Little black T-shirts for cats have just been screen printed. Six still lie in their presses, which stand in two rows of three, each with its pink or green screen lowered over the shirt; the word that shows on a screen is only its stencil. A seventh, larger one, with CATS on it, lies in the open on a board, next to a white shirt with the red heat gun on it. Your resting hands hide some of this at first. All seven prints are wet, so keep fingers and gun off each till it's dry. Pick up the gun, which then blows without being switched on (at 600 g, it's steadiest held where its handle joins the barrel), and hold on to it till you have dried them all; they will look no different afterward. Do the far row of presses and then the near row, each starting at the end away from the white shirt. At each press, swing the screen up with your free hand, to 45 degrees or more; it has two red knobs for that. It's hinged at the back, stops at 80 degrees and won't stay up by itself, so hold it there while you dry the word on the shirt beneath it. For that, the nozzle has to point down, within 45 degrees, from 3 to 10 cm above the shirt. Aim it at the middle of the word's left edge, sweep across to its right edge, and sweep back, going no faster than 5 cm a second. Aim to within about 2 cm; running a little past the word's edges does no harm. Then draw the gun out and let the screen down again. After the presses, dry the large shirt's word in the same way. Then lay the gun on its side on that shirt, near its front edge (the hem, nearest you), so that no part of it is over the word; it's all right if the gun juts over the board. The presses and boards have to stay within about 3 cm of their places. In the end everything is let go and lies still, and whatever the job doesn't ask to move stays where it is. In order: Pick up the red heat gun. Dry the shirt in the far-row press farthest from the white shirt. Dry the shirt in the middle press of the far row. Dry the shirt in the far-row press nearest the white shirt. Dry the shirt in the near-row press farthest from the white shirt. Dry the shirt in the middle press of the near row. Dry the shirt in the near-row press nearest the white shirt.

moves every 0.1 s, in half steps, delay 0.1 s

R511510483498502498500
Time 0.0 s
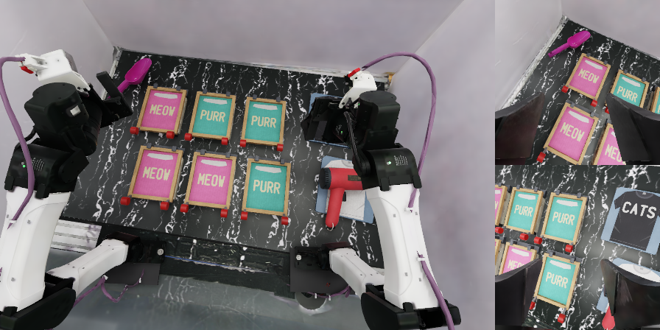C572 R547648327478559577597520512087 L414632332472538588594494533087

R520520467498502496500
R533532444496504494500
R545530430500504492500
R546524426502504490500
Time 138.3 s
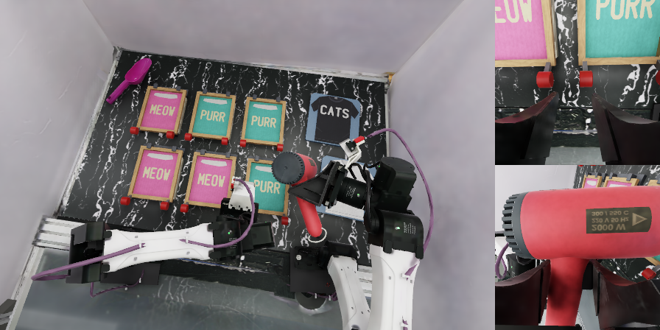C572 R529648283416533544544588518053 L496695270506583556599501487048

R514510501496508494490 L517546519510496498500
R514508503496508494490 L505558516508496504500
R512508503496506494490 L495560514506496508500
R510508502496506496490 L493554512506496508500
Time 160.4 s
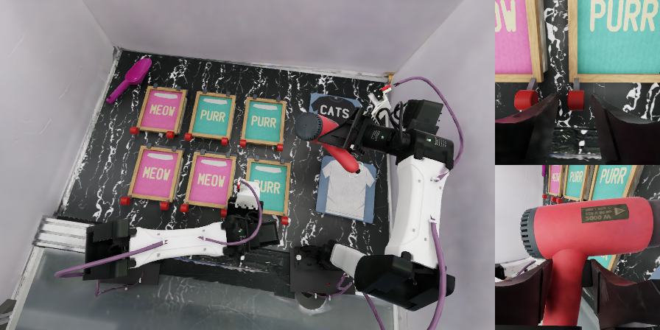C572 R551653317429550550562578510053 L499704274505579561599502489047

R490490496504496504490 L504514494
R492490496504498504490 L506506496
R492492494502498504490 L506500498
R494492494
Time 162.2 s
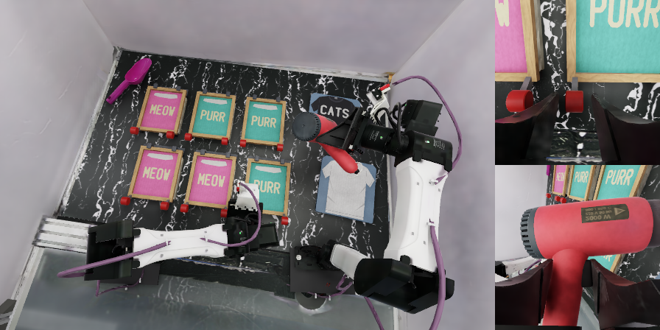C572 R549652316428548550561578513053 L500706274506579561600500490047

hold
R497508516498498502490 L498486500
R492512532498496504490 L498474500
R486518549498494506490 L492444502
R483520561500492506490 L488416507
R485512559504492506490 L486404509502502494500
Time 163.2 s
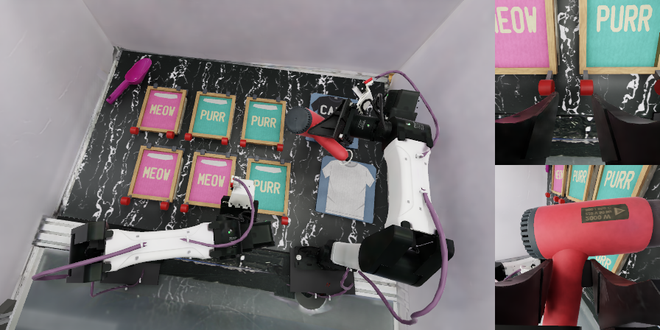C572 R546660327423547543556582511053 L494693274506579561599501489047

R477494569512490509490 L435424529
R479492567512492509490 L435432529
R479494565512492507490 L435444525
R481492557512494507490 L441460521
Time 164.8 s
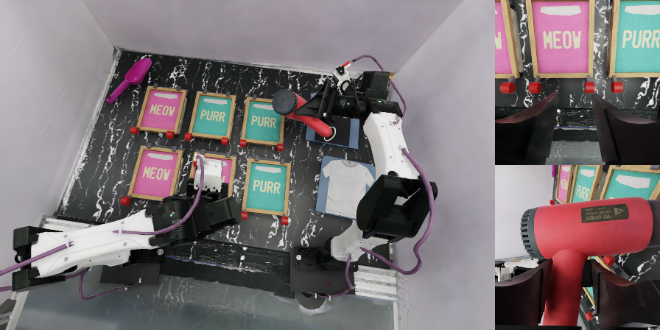C572 R539669345417540538549586516053 L476676281507579561599500488047

R495474516512498501490 L488498505
R495474516512498501490 L488498505
R495474516510498502490 L492496504
R495476514510498502490 L498496502
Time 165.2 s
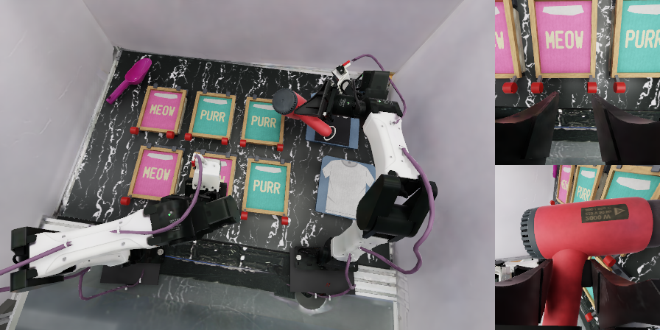C572 R539668345416540538548586517053 L475676281506579561599501489047

R496482510508498502490
R498494506
hold
R500504500
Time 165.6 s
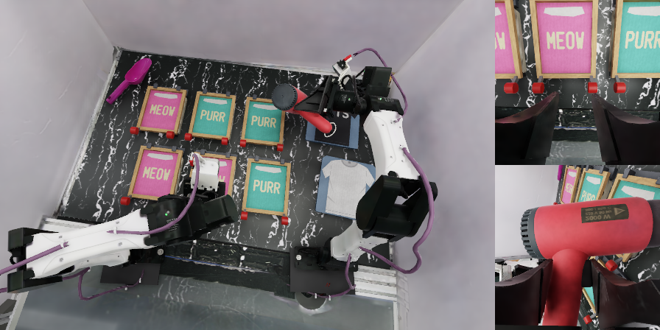C572 R538665347416537539547585522053 L475676281507579561599500489047

R502504500
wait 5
R506502502
R512502503500502498490
R516502503
R520500503502504498490
R522498501
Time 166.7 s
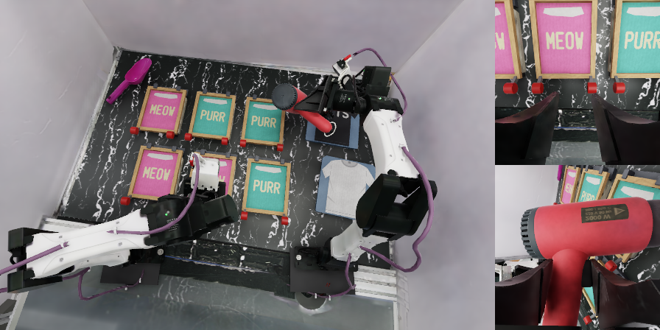C572 R539665348416537539547586521053 L475676281507579561599500489047

R526498501502506498490
R530498503502508498490
R530498501500508498490
R530498501500508498490
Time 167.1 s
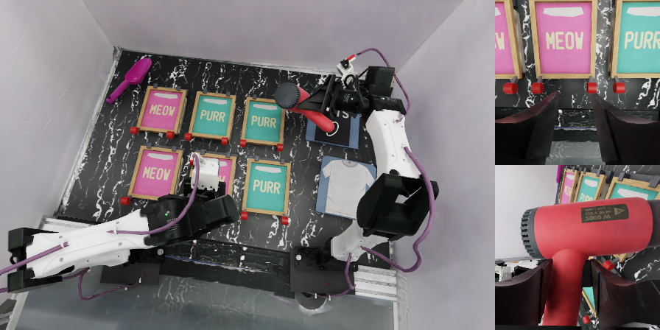C572 R541665348416537541548585521053 L475676281507579561599500489047

R530498501500508498490
R530498501500508498490
R528498501500508500490
R528498501500508500490
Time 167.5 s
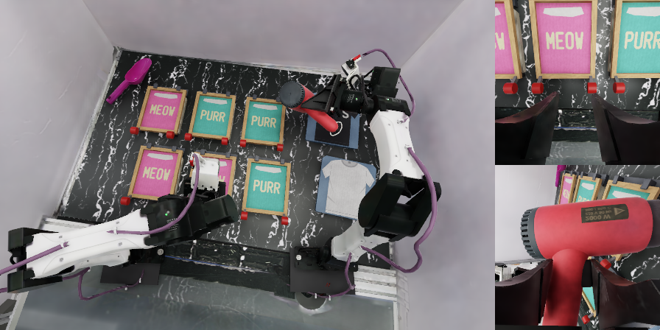C572 R544665349418537543548585519053 L475676281507579561599500489047

R530498499498508500490
R530498499498508500490
R528498499498508500490
R528498499498508500490
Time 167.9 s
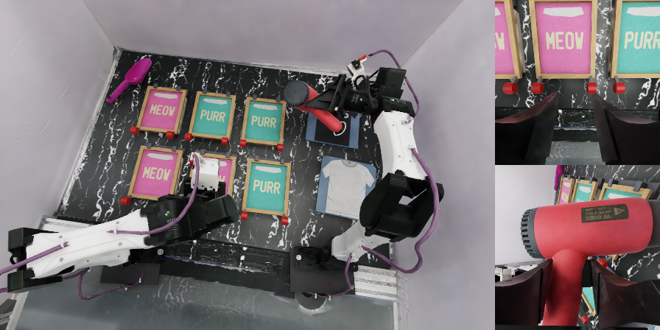C572 R547665349419537545549585518053 L475676281507579561599500489047

R528498499498508500490
R528498497498508500490
R528498497498508500490
R528498497498508500490
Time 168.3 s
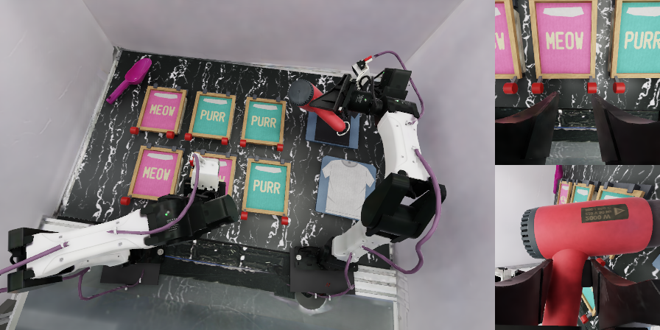C572 R550665350420537548549585517053 L475676281507579561599500489047

R528498497498508500490
R528498497498508500490
R528498497498508500490
R528498497498508500490
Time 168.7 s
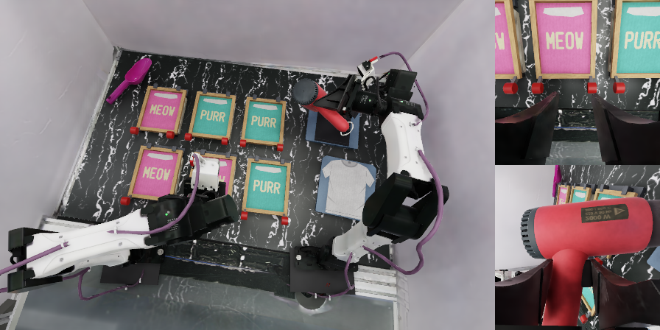C572 R554665350422537550550585515053 L475676281507579561599500489047

R528498495498508500490
R528496495498508500490
R528496495498508500490
R528496495498508500490
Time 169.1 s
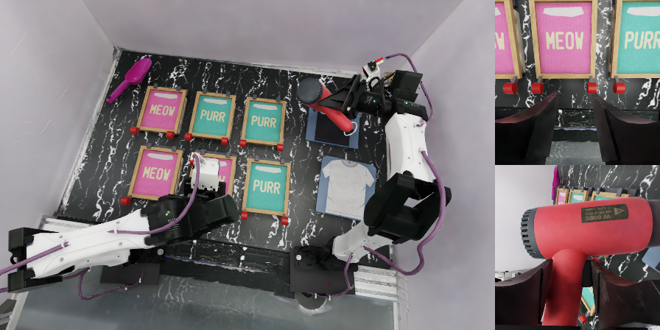C572 R557665350423537552550585514053 L475676281507579561599500489047

R526496495498508500490
R526496495498508500490
R526496495498508500490
R528496495498508500490
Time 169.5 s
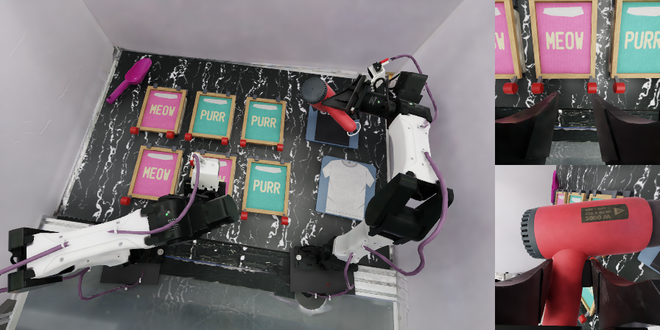C572 R560665351424537554551585513053 L475676281507579561599500489047

R528496495498508500490
R528496493498508500490
R528496493498508500490
R526496493498506500490
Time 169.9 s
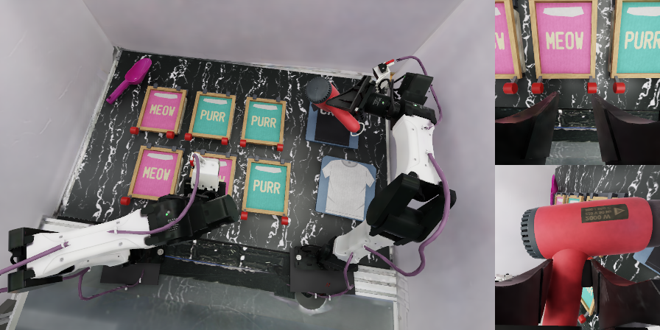C572 R563665351426537556551585511053 L475676281507579561599500489047

R526496493498506500490
R526496493498506500490
R526496493498506500490
R520496493
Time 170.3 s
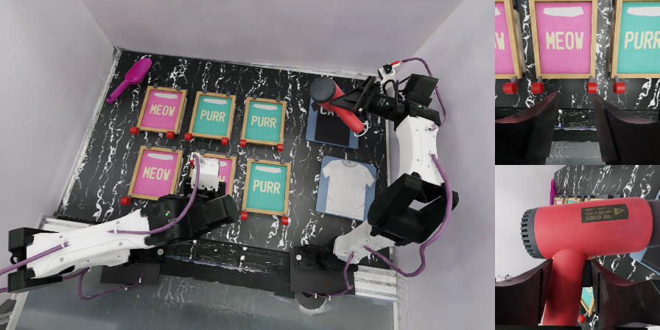C572 R566665351427537558551585510053 L475676281507579561599500489047

R514496493
R508496494
R506496494
R506496494
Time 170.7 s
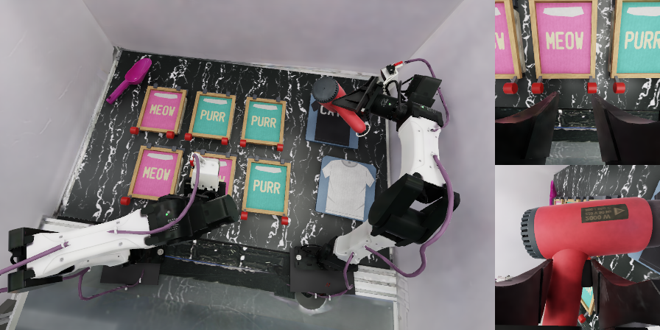C572 R567665350428537559551586509053 L475676281507579561599500489047

R506498496
R504498496
hold
hold
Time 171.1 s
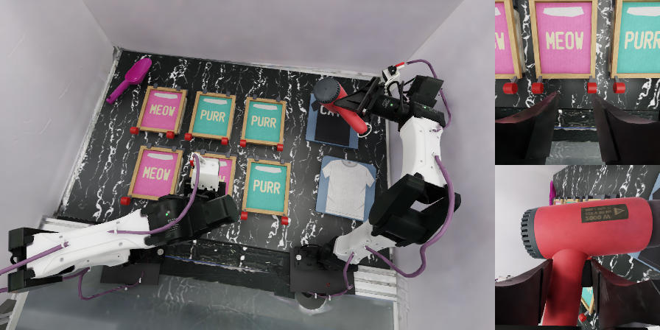C572 R568665350428537559551586508053 L475676281507579561599500489047

R498496500
R498496500
R498496500
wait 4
R492496500
R486498501502498498490
R482498501502496498490
R478498501502494498490
R474498501502494498490
R472498501502494498490
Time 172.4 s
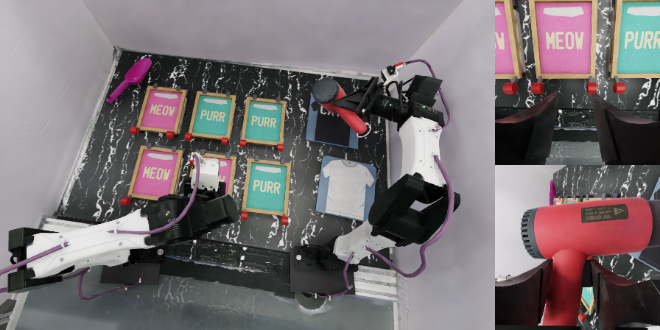C572 R567665350428538558551586508053 L475676281507579561599500489047

R474498501502494500490
R476498501502494500490
R476498501502494500490
R476498499502494500490
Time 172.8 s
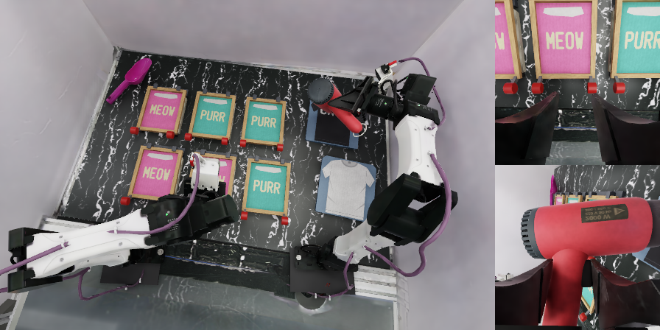C572 R564665350426538556551586510053 L475676281507579561599500489047

R474498499502494500490
R474498499502494500490
R474498499502494500490
R472498499502494500490
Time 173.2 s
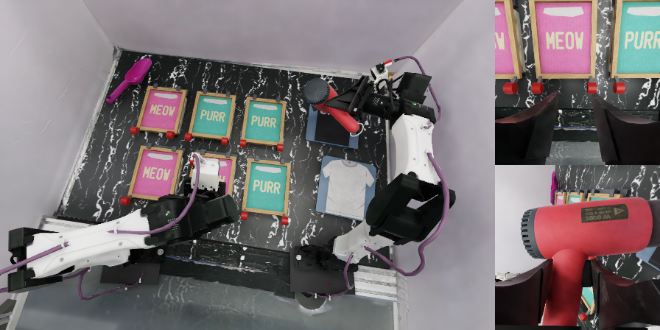C572 R561665350425538554550586511053 L475676281507579561599500489047

R474498499502492500490
R474498499502492500490
R474498499502494500490
R474498499502494500490
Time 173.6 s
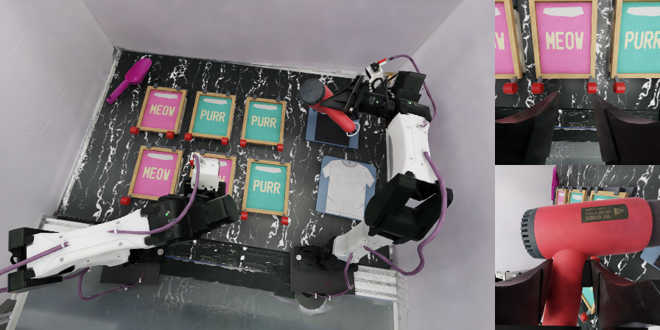C572 R558665350423538552550586512053 L475676281507579561599500489047

R472500499500492500490
R472500499502492500490
R474500499502492500490
R474500497500492500490
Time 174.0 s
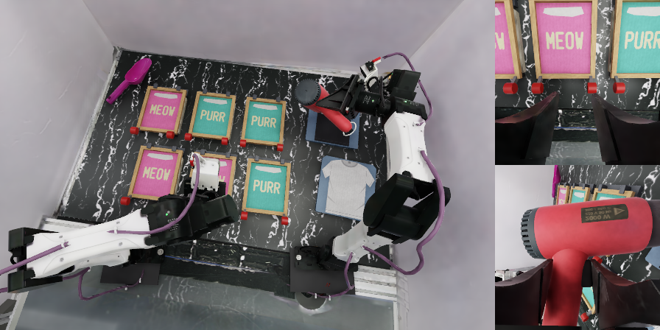C572 R554665350422537550550585514053 L475676281507579561599500489047

R474502497500492500490
R474502497500492500490
R474504497500492500490
R474504495500492500490
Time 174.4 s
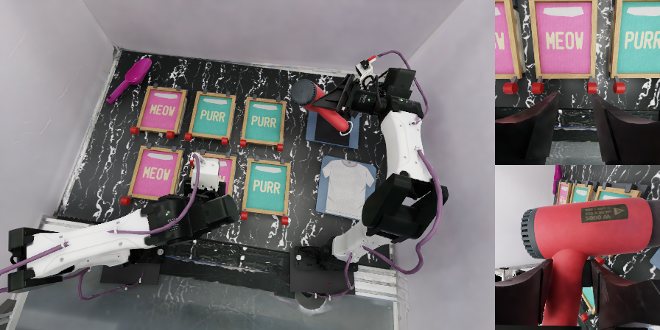C572 R551664349420537548550585516053 L475676281507579561599500489047

R474504495500492500490
R474504495500492500490
R474504495500492500490
R474504495500492500490
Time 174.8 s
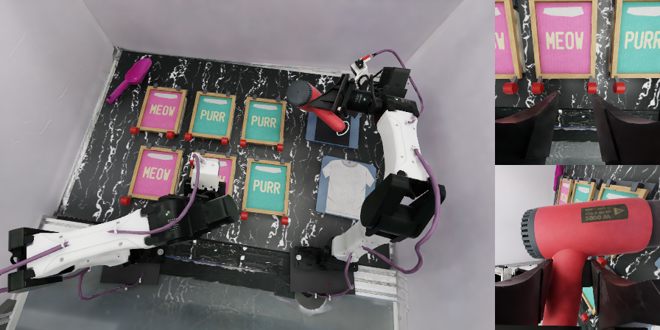C572 R548665349419537545550585518053 L475676281507579561599500489047

R480504497500494500490
R480504497500494500490
R478504497500494500490
R480504497
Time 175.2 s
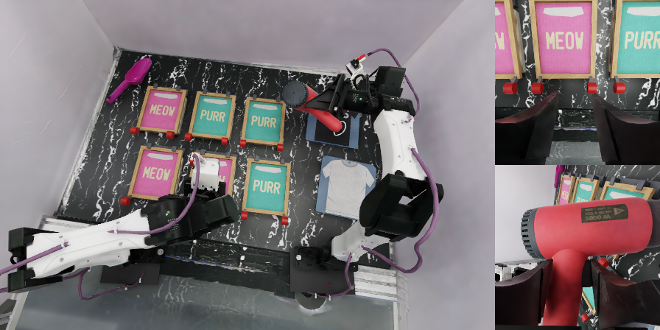C572 R546665349418537544549585519053 L475676281507579561599500489047

R484504497
R490504498
R494504498
R496504500
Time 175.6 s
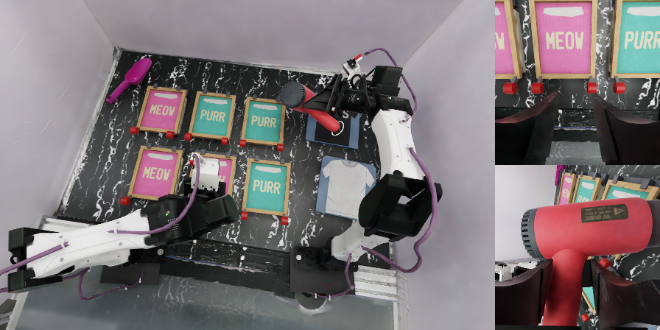C572 R544665348418537542549585520053 L475676281507579561599500489047

R494504500
R496504498
R496504500
R496504500
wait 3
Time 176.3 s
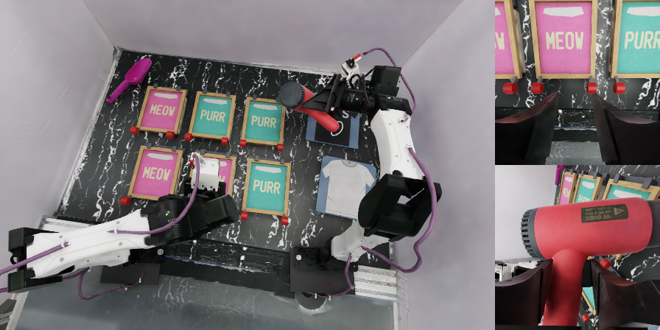C572 R544665348417537542549585520053 L475676281507579561599500489047

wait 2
R502506502504504496490
R504508502508508492490
R508514504511516485490
R512514505515522479490
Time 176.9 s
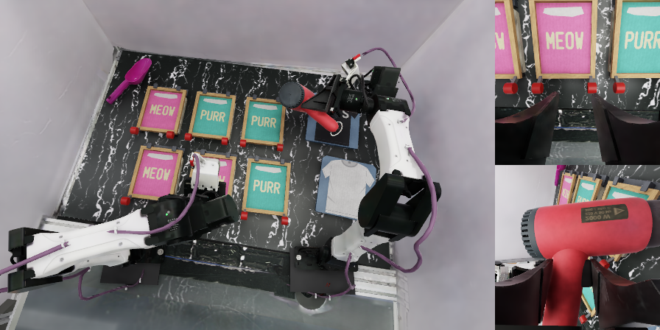C572 R544666349417537543549584522053 L475676281507579561599500489047

R521508511521530473490
R529504521527534469490
R537508528530540464490
R544516534530542462490
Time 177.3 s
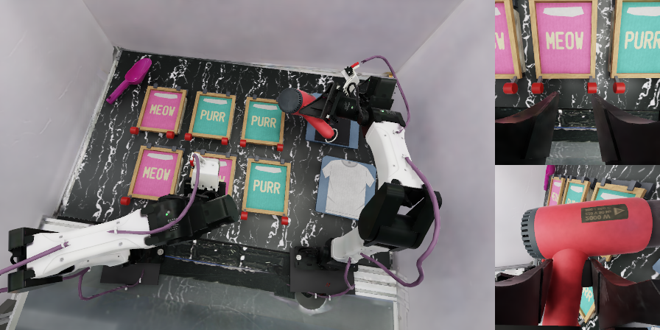C572 R544670347424541551558579522053 L475676281507579561599500489047

R552526538530546460490
R558526541532548460490
R564524543536552458490
R570518547538552456490
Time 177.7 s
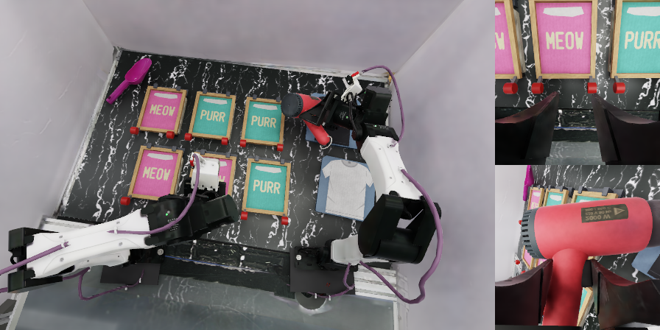C572 R548678347438547563571568519053 L475676281507579561599500489047

R574508546542554454490
R580498548546556454490
R586488544550556452490
R590478544554558449490
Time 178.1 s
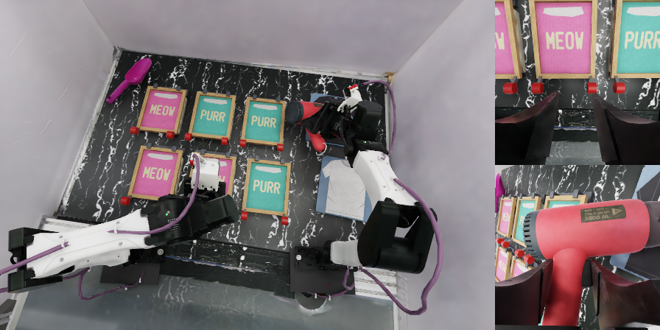C572 R552688347455551574582556512053 L475676281507579561599500489047

R594468539556558449490
R596458537556558449490
R596452531556556451490
R596446529556556451490
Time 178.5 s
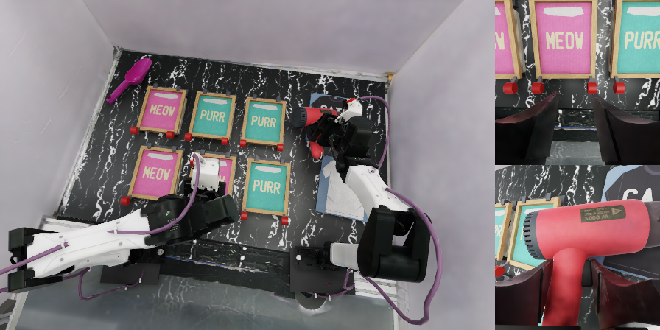C572 R557694345473550582591542504053 L475676281507579561599500489047

R593446522556554453490
R589448518556554455490
R583456514552550461490
R581462512550550464490
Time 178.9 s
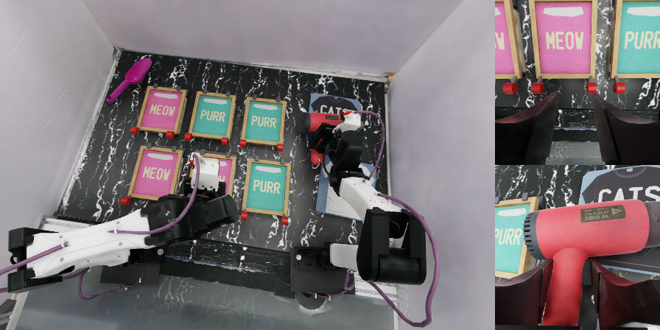C572 R563700342492545589597526496053 L475676281507579561599500489047

R573470522547544472490
R567482529541538476490
R561486529535534482490
R557480525533532484490
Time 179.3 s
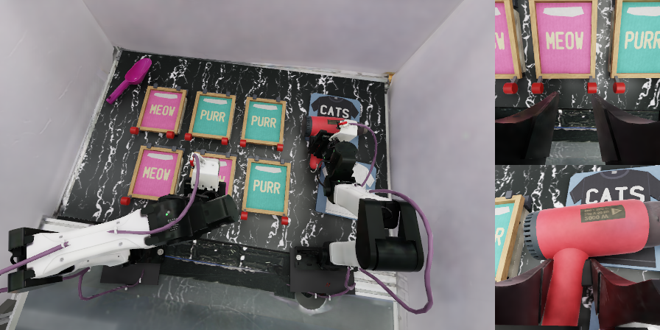C572 R565705342500537593598518493054 L475676281507579561599500489047

R555478517527532489490
R553484511523532489490
R552490507519532489490
R552494505517530489490
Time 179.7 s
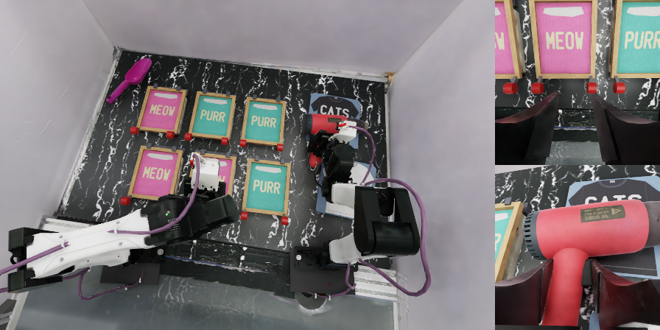C572 R566705344501532595598517493053 L475676281507579561599500489047

R550500504516530491490
R550504500512530491490
R550510498510530492490
R550510496508530492490
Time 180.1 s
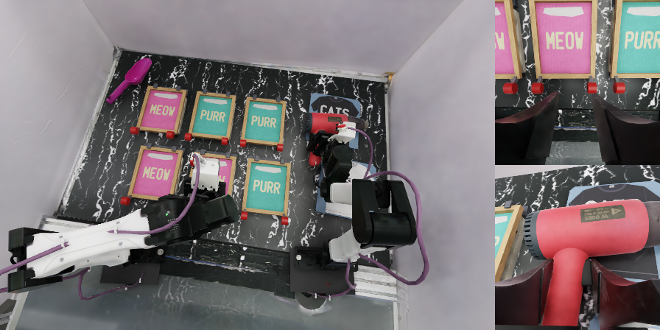C572 R566706345501527596598517494053 L475676281507579561599500489047

R550510494506530494490
R550508492506530494490
R550508490504530494490
R550508490504530494490
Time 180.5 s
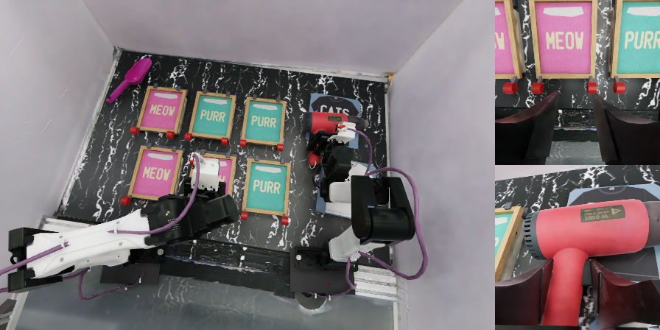C572 R566706346502526597598517494053 L475676281507579561599500489047

R550508490504530494490
R550508492502530494490
R548506492500530494490
R546506494498528494490
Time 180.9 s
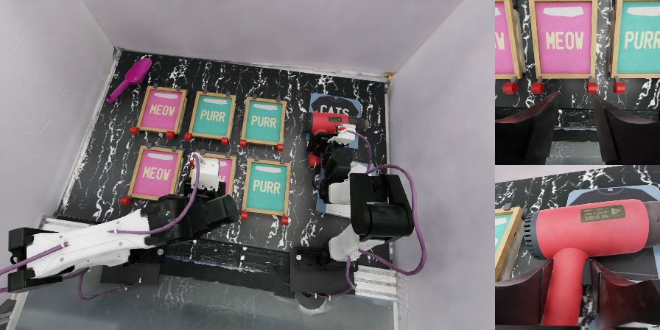C572 R567706345503523597598516493053 L475676281507579561599500489047

R540506494498526496490
R534506494498522496490
R526504497498516496490
R520504497498512498490
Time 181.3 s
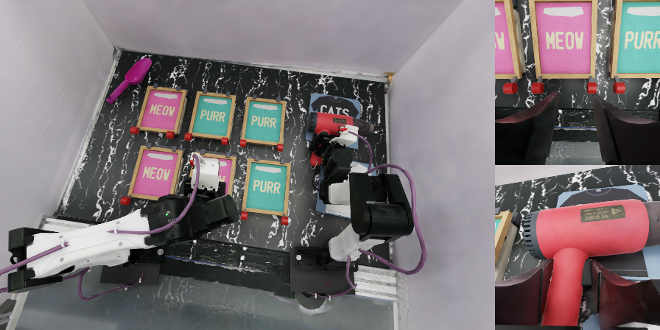C572 R570706345511523597598515486053 L475676281507579561599500489047

R514504497498508498490
R506504498
R502504498
R498504498
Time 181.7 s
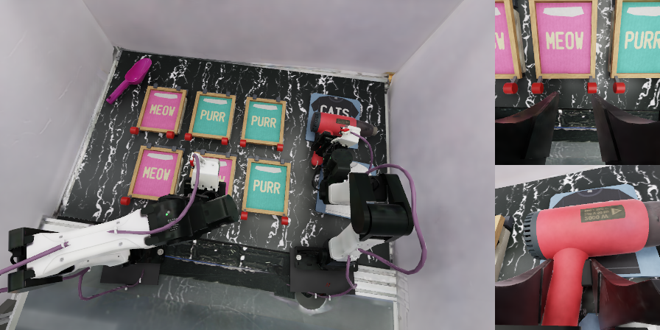C572 R572706345515523596597515481053 L475676281507579561599500489047

R498504500
R498504500
R500504498
R500504498
R498504500
R498504500
R498504500
R500504500
R498504500498498498527
R498504500498498498527
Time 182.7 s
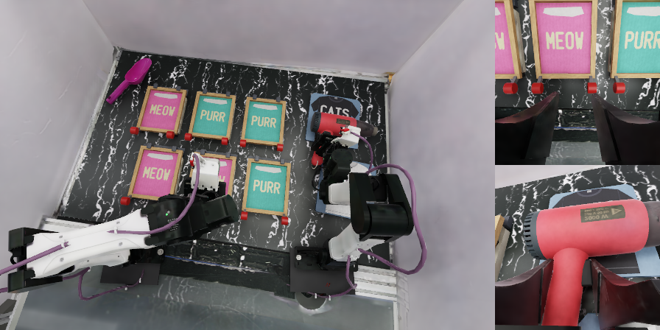C572 R572706345516523596597515481054 L475676281507579561599500489047

R496504500498498500524
R494504500
R494504500498498506500
R494504500
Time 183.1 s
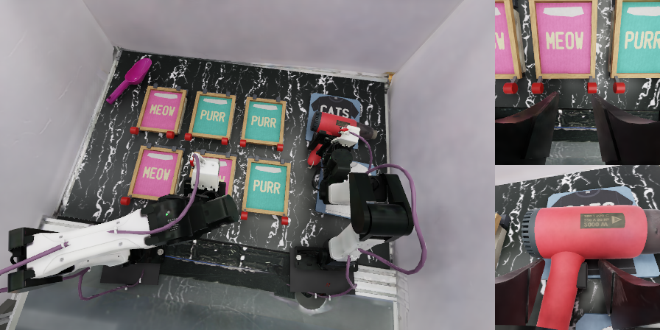C572 R573706345516523596597512481079 L475676281507579561599500489047

R494504500
R492486490
R491466480
R493424470
R494392464
R496382466494502504500
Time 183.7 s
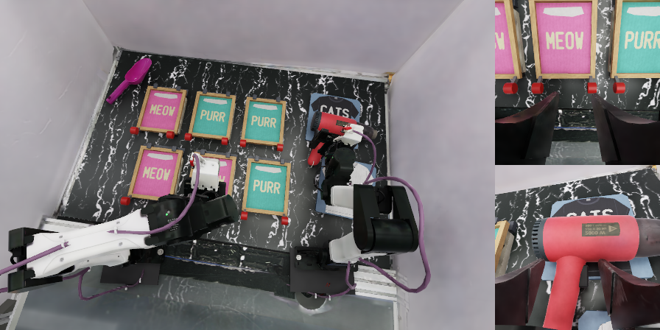C572 R573697344516520597597513481079 L475676281507579561599500489047

R497398470486502505500
R499436482480502505500
R499466486476500503500
R499510486474500503500
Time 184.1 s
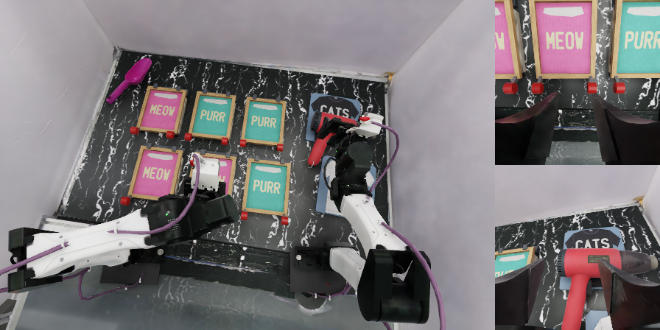C572 R572673342516513598597515482079 L475676281507579561599500489047

R499528486476500503500
R497526488482500503500
R498514492490500502500
R498502496
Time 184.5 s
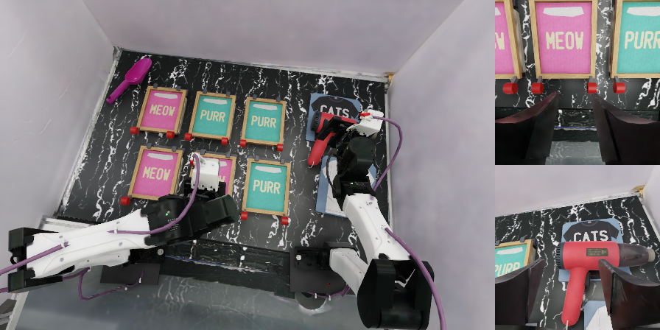C572 R572676341516522596597514480079 L475676281507579561599500489047

R498496498
R498494498
R498492500
R500494500
